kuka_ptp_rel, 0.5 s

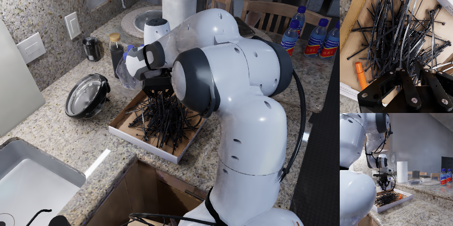R joints 16 20 17 -110 -8 131 18, 527 334 116, 2 2 -100, -35 94 1, 22. Camera -244 78 871, 68 19 -71, 26 -96 0

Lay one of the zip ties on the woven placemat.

PTP_REL {A1 0.42, A2 -0.09, A3 -0.03, A4 -0.14, A5 -0.21, A6 -0.09, A7 0.75}
GRIP(21.9)
